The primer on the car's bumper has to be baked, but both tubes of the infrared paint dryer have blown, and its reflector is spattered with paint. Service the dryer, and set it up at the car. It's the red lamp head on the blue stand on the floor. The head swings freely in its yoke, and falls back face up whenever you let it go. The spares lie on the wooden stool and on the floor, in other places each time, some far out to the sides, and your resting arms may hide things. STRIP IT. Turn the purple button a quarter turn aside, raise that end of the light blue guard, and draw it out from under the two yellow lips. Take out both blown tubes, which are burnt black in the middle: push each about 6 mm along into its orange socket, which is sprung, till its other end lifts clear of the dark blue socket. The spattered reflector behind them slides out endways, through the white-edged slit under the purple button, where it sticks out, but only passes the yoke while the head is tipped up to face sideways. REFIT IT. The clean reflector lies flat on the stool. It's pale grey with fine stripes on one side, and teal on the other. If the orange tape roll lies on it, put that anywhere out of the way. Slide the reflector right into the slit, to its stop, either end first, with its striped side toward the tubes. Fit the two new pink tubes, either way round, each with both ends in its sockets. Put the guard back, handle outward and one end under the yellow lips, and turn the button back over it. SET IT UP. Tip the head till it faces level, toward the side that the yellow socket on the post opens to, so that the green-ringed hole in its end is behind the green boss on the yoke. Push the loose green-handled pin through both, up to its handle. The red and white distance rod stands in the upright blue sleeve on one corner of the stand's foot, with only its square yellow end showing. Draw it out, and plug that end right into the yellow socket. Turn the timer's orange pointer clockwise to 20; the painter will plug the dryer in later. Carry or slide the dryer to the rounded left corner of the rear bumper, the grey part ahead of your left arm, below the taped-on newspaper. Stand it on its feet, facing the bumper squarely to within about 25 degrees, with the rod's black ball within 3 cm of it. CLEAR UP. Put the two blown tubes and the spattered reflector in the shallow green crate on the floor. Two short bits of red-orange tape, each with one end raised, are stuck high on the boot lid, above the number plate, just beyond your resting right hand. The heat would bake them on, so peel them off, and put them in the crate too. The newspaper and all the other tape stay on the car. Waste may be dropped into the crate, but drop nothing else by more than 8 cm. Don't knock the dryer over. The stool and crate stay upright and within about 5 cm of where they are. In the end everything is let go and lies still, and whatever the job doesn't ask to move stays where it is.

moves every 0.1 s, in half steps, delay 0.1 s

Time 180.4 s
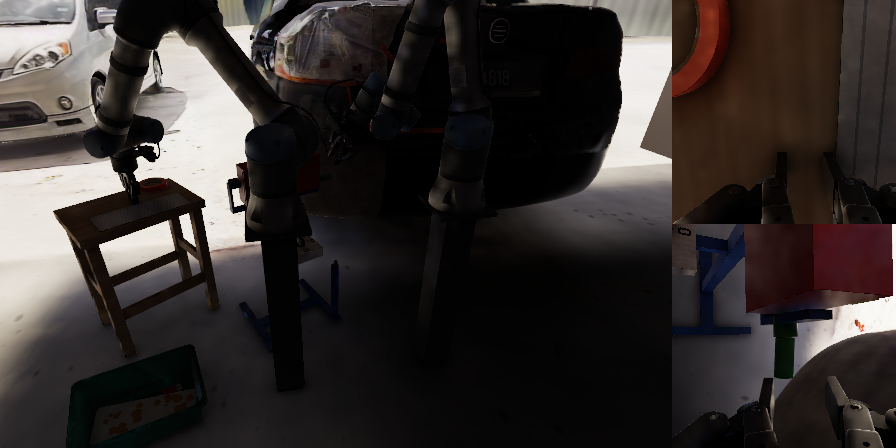C530 R498623568455586525450453573037 L327653547494600507568509427026

L500500500
L500500500
L491500511
hold
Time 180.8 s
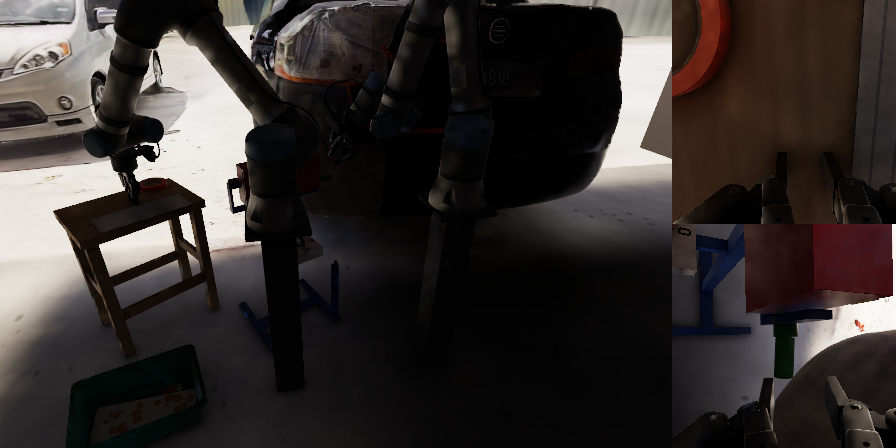C530 R498623568455586525450453573037 L327653547494600507568509427026

hold
hold
hold
L498500498
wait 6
L505498495
L509498491
L514498486
L513498486
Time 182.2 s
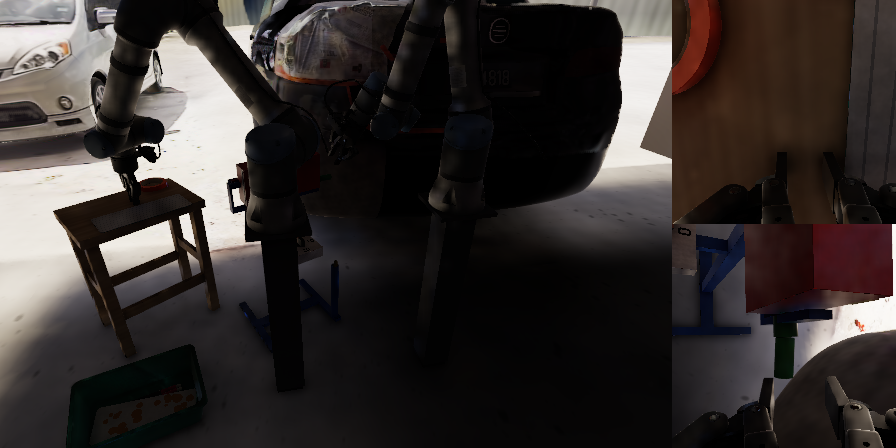C530 R498623568455586525450453573037 L328654546494600506568509427026

L513498486
L513498486
L513498486
L514498484
